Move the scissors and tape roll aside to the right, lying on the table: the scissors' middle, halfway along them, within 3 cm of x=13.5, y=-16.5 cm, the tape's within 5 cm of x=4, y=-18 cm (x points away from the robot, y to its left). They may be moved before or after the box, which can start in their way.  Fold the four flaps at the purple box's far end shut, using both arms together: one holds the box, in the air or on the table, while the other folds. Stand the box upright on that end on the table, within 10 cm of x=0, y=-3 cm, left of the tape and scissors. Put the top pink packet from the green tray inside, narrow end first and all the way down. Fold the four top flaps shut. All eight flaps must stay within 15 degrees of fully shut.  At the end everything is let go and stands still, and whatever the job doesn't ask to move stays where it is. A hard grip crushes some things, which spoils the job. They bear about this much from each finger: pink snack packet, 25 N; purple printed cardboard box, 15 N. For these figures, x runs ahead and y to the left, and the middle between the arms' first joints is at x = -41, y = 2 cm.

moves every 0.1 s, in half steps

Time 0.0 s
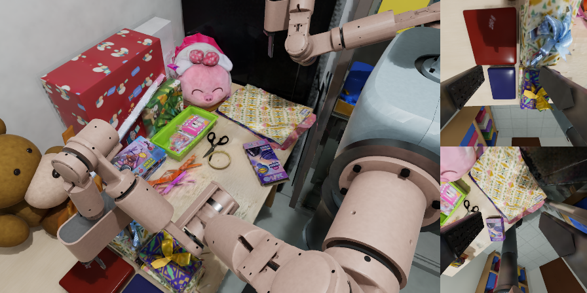C548 R558641483503600496596499527082e559608440 L438679318495600500557503582082e489647313

R493514490
R486530478
R476556460501496502495
R468576446501496502495
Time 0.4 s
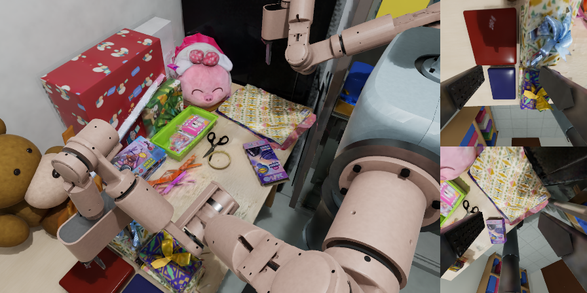C548 R555648479502600497596499526078e559615433 L438679318495600500557503582082e489647313

R463590435500496500493
R462594432500496500495
R463596433500496500494
R465596434500496500495
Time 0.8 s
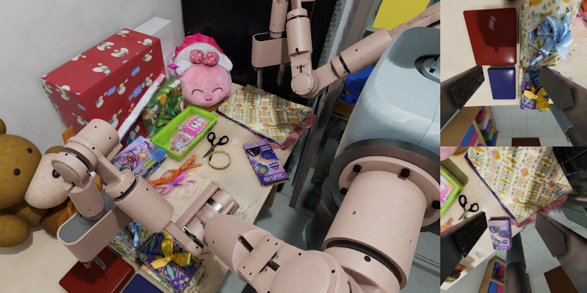C548 R547666467501600499596499526070e566632422 L438679318495600500557503582082e489647313

R467596434500494500494e554586468
R467596434500494500495e556578467
R469590439500494500494
R469588437
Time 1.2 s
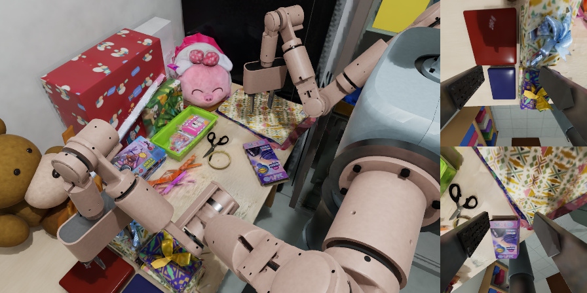C548 R540685455500600501596500528062e575646415 L438679318495600500557503582082e489647313

R476566449500496500500e540540481
R484548463e531532495
R494524481
R500508489
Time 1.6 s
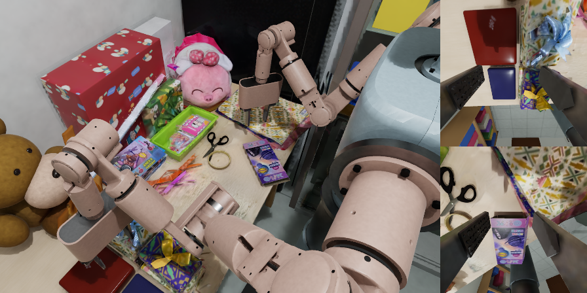C548 R537693449500600501595500530061e581651413 L438679318495600500557503582082e489647313

R500502496
R498502496
R498502494
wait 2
R499516498 L516502517508502494500
R497530497 L532502534514504487500
R494554492e529528511 L559502566525506478500
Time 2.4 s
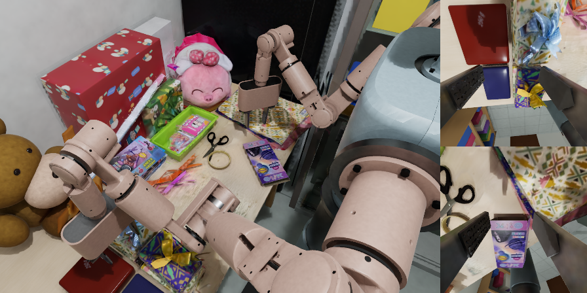C548 R536697448500600501596500529061e582652412 L443679323502600507558493581082e491646315

R492570491e538536516 L579504588535508470500
R498570496 L590504598540508465500
R500558496 L590502598541508465500
R501544497e528524520 L590502598541508465500
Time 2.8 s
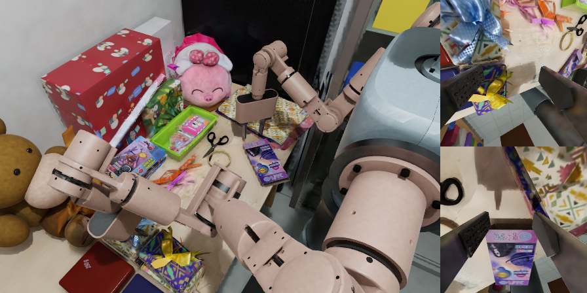C548 R534709447499600501596500530061e588657414 L461680343526590534556457571082e497644320

R503538497e530524533 L592504597540510465500
R503522503 L599506588540512465500
R503508501 L603506582541512465500
R503502492e515510524 L609508571535506470500
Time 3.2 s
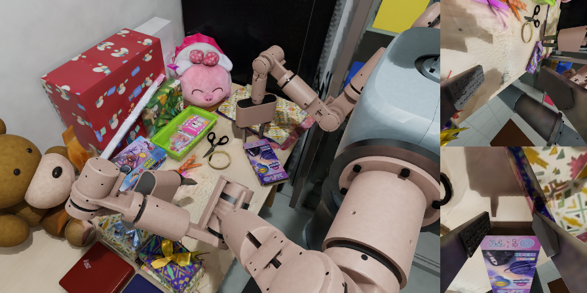C548 R535713446500600501596500530061e591660418 L481680362549568554545426551082e504652316

R505502481e520514526 L615512564528502475500e567578438
R493500475500482500500 L622514550524504481500
R479498468500470500500 L626516539522502480500
R472498460500466500500 L628514538521500478500e588560427
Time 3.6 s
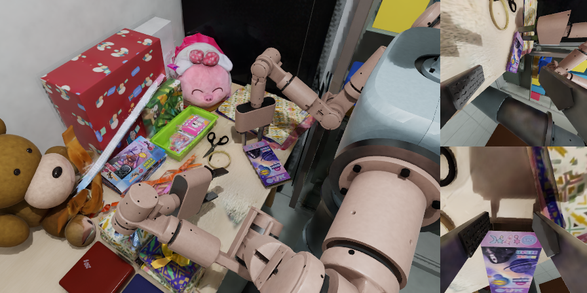C548 R533713441500600501591499542061e592661421 L506682373559548565532412536082e521666304

R471498458500464500500e492492523 L629514536522502480500e587550425
R474498455500462500500e494494527 L630518533522502480500
R478500459500462500500 L630516533519500479500
R480500454500462500500 L628516534518500477500e583522434
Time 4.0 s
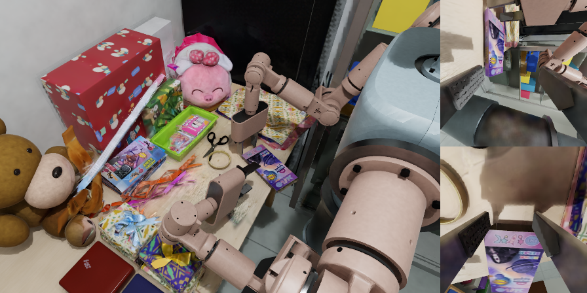C548 R528713432500600501575499566061e591659424 L531684381564529571520404521082e540673291

R483500451500462500500 L630516533521502478500e574514435
R487500449501464502500e495494509 L601532513516482482500
R490500452501466502500e496494515 L574544499513464486500
R495498463500470500500 L544558481510446489500e650468387
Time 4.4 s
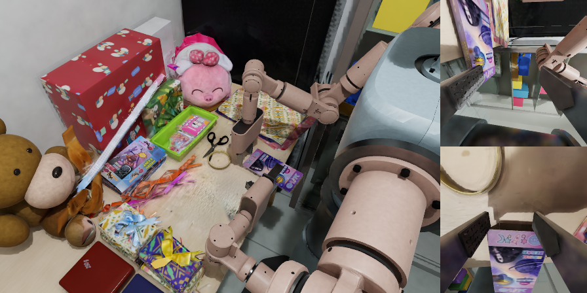C548 R525713422499600500558500582061e590658425 L548690385557514581509401510082e559673278

R497498468500476500500 L528566468507434491500e654446377
R488498488500488500500 L523574462503440492500
R478496505 L524574464500450491500
R483496507e487486525 L518566477499474492500e524482455
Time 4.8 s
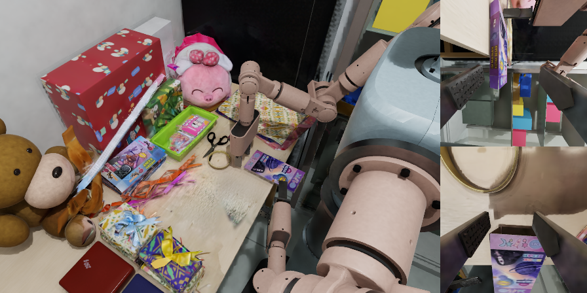C548 R523713419499600500549500587061e588656425 L553705378517508598502400507082e584662259

R494498502e495492528 L512554488500492496500e476514465
R500500504 L506532493
L501510497
hold
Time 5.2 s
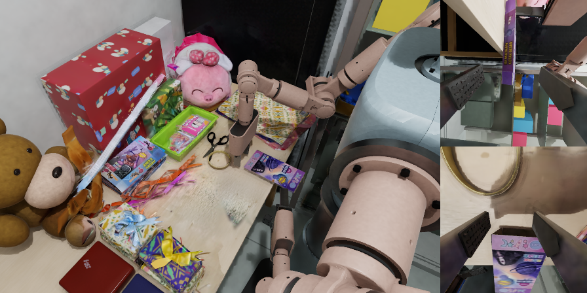C548 R522713419499600500549500587061e586655428 L554711377515507599501400507082e581664255

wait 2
R495486498 L501500517496504502500
R489472496 L501498537493508505500
R459476485500478500485 L502496556494512511500e459526507
R432488473500456500485 L504496566494512511500e448532510
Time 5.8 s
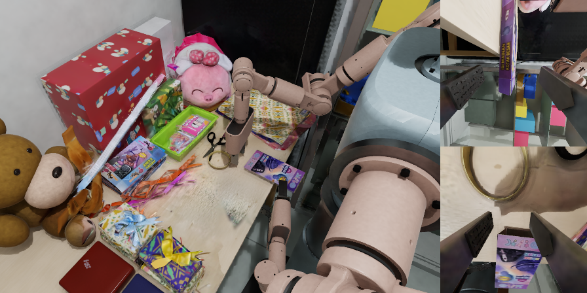C548 R517710418500600501539499592050e582650428 L554710386520512597504401511082e577666258

R418496468501444502479 L509500561497508508500
R416502467501442502484e436418497 L511502556
R437502475500458500487e447428499 L510504548e470516517
R454496485500472500492 L507502543e464518507
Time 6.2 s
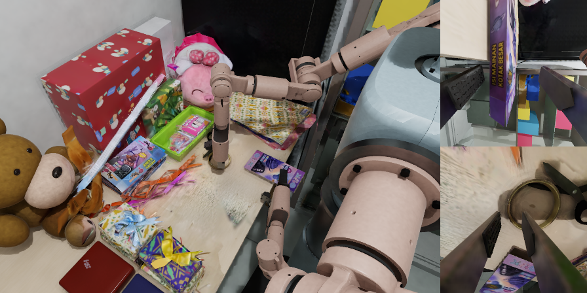C548 R503711412500600500504500600028e571637427 L556711397522513597507401512082e572670262

R477496492500486500500 L507500521500502500460
R492496497 L502500506500502500460
L500500500501500502474
L500500500500500500486
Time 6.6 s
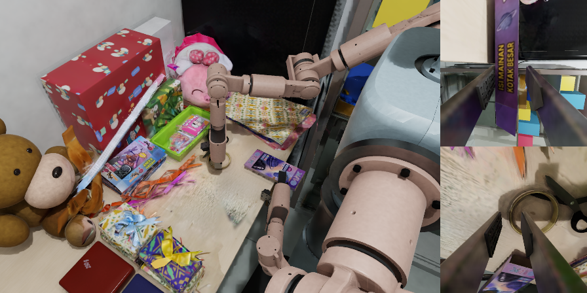C548 R501710412500600501500499600027e569634426 L556711398522513597507401512038e569671262

L500500500500500500493
hold
hold
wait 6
R504514498
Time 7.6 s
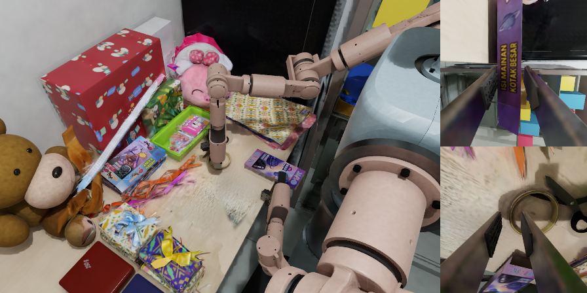C548 R501710412500600501500499600026e569634426 L556711398522513597508401512035e569671262

R507528497
R506534498
R504534498
R502520499500500500473
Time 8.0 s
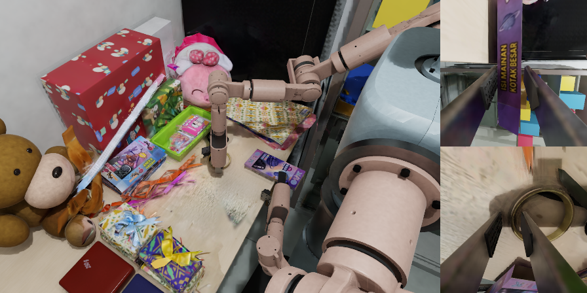C548 R501716411500600500500500600016e570636426 L556711398522513597508401512035e569671262

R502506499500500500473
R500500500500500500495e498496512
R500500500500500500495e498494512
R500500504503500501495
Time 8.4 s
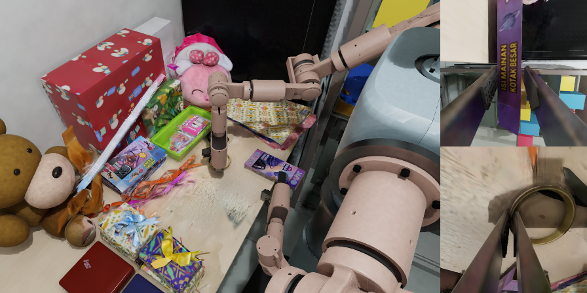C548 R501716410499600500499500600005e570636427 L556711398522513597508401512035e569671262

hold
hold
hold
hold
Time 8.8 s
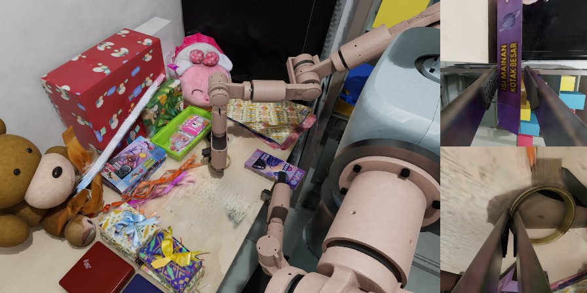C548 R501717410499600501499499600005e570636427 L556711398522513597508401512035e569671262

R500482500500500500508 L500500500500500500495
R500462500 L500500500500500500495
R520464526500518500500 L500500500500500500495e469512479
R540474552500536500500 L500500500500500500495e459516472
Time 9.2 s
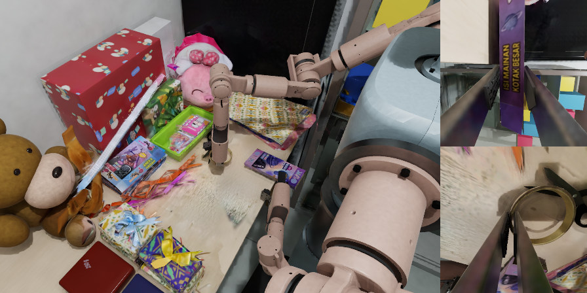C548 R504710413499600501509500600005e572638430 L556711398522513597508401512029e567672260

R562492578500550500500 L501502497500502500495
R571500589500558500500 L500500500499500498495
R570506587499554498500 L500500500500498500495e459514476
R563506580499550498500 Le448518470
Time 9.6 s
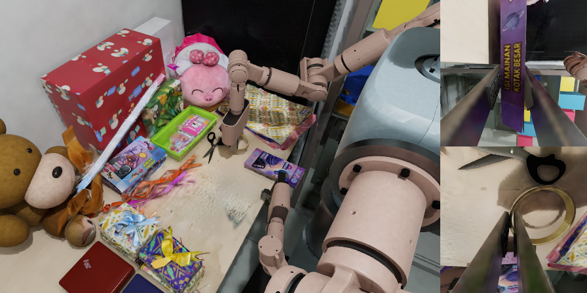C548 R517709430499600500547500588005e582648440 L556711399522513597508401512027e563674258

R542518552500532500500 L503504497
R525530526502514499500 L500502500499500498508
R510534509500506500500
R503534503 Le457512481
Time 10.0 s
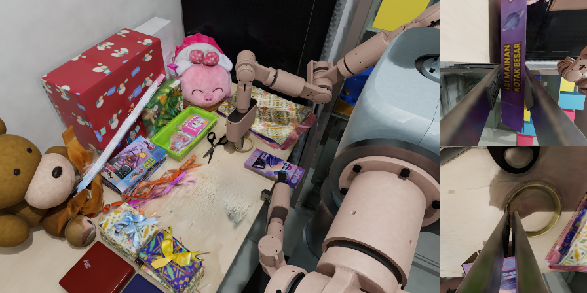C548 R521714435499600500557500582003e588653443 L556711399522513597507401512027e560674256

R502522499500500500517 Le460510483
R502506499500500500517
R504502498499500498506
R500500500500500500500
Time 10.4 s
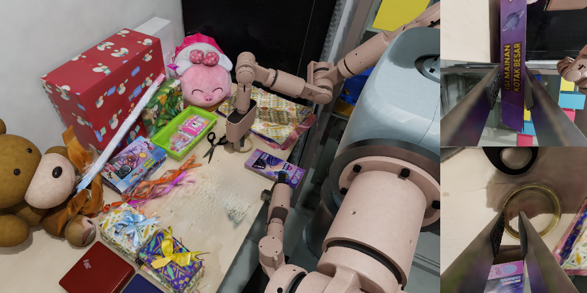C548 R521715436499600501557500582019e588653443 L556711398522513597507401512027e556675255

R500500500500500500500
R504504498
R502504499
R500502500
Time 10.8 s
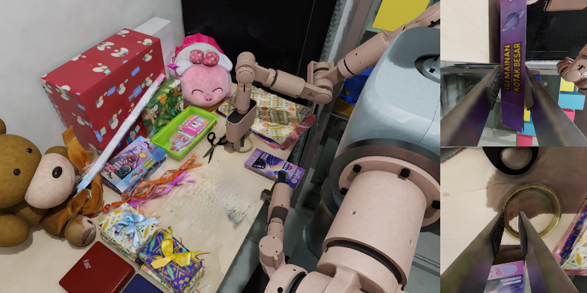C548 R521715436499600501557500582019e588653443 L556711398522513597507401512027e555676255

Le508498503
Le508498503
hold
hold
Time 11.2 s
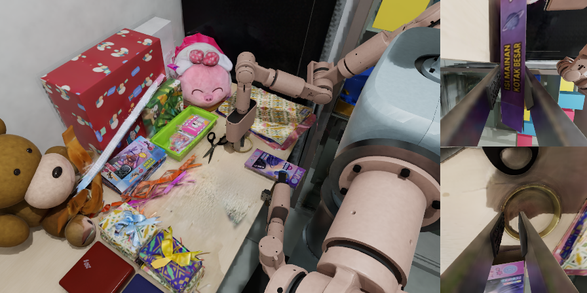C548 R521715436499600500557500582019e588653443 L557711398523513597507401512027e556676255

hold
R497490493
R493480490
R489492490
R486508488
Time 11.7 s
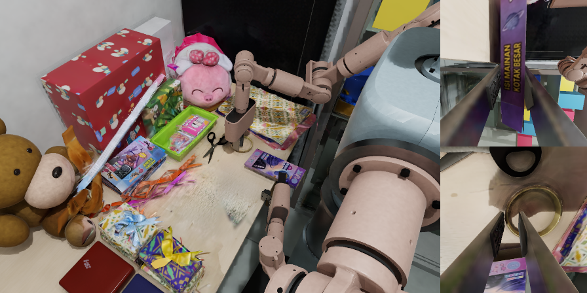C548 R519714435499600500557500582019e587652442 L557711398522513597507401512027e556676255

R492518492
R498522496
R502514499499500498480
R502504499499500498480
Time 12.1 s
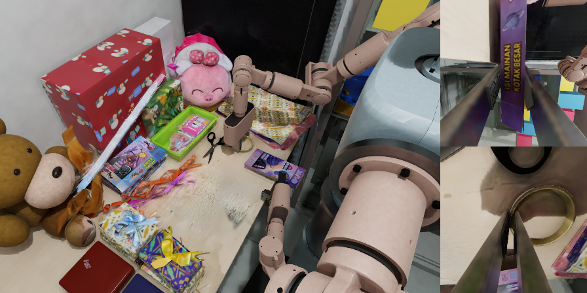C548 R519717434500600500557500582005e587652441 L557711398523513597507401512027e556676255

R499498498500500500495
R500500500500500500495
R500500500500498500495
hold
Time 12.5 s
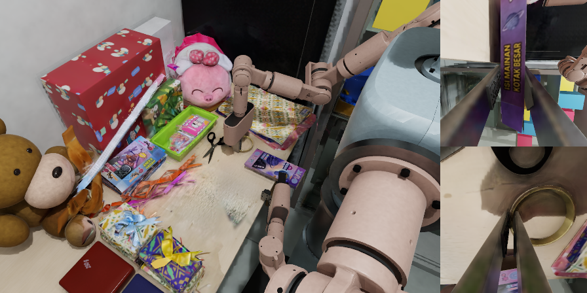C548 R519717434500600500557500582005e586652441 L557711398523513597507401512027e556676255

hold
hold
R507498501
R512494503
R515500504
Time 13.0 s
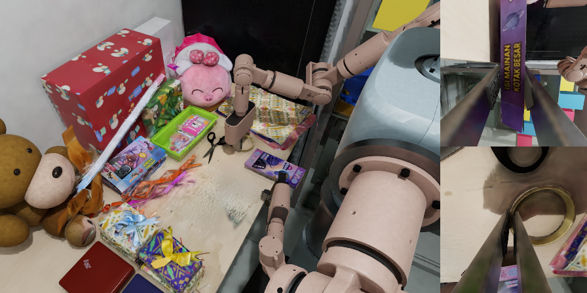C548 R520716434499600500556500583005e587653442 L557711398523513597507401512027e556676255

R515504504
R510504502
R505502502
R503502501500500500515
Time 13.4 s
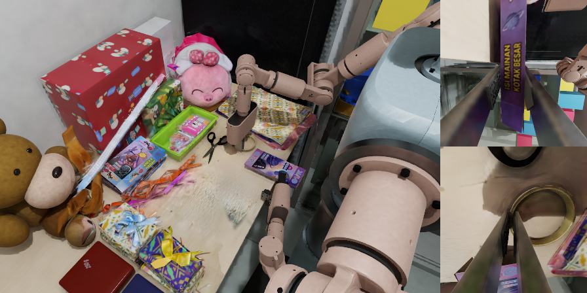C548 R522717435499600500556500583008e589654442 L557711398523513597507401512027e556676255

R500500500500500500515
R500500500500500500508
hold
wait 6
R500482500
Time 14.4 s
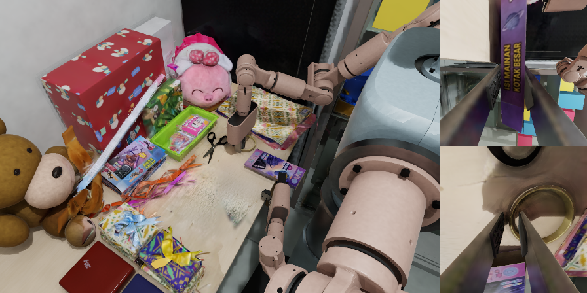C548 R522716435500600500556500583019e588654442 L557711398522513597507401512027e556676255

R500464500
R488462507500524500500
R479468516500546500500
R468482522500568500512
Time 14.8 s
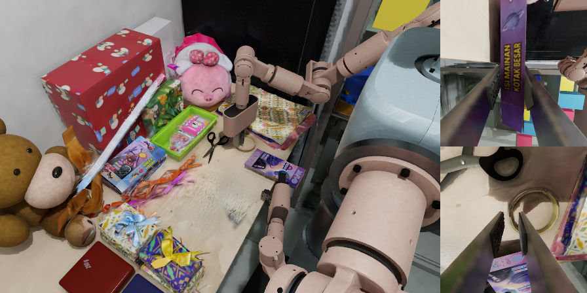C548 R520710438500600500575500566023e585651441 L557711398522513597507401512027e556676255

R462494527500584500512
R460498528500586500511
R460498528500586500507
R461498526501582502509
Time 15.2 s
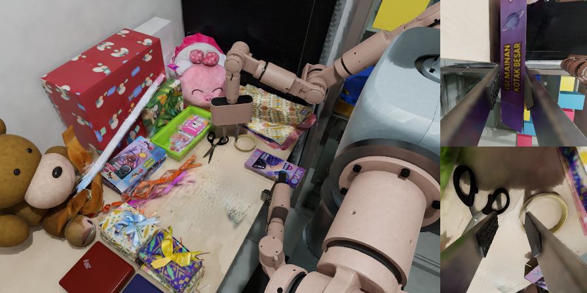C548 R512710444500600501600500506040e579646436 L557711398522513597507401512027e556676255

R463498525501580502507
R473498518500558500505
R479498511498538501500
R489498505498518501500
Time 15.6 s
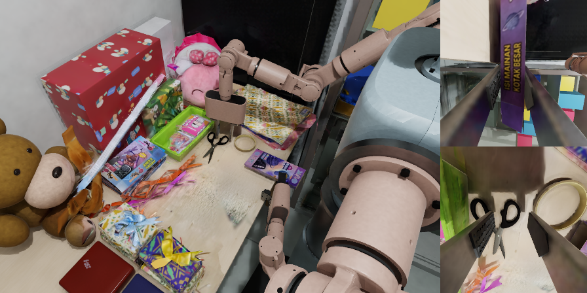C548 R507710448500600501594501467047e574642433 L557711398522513597507401512027e556676255

R496498502
hold
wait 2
R500514500
R500530500
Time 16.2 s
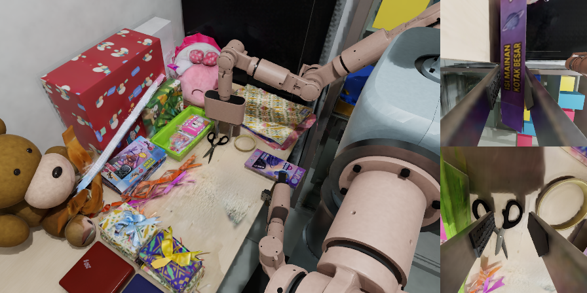C548 R506710448499600501594501466047e574641433 L557711398522513597507401512027e556676255

R500530500
R502524499500498500500
R502522499e507502517
R502522499e506502519
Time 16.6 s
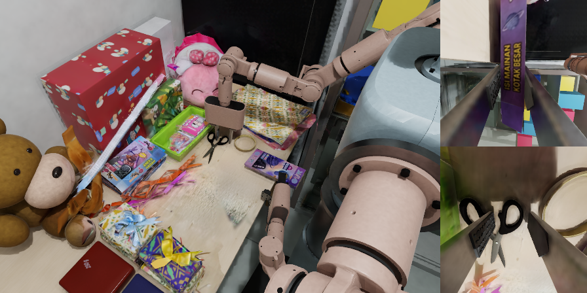C548 R506717447499600500594501467047e575643434 L557711398522513597507401512027e556676255

R502512504502500499477
R501502502502500499477
R501500502500500500491
R500500500500500500492
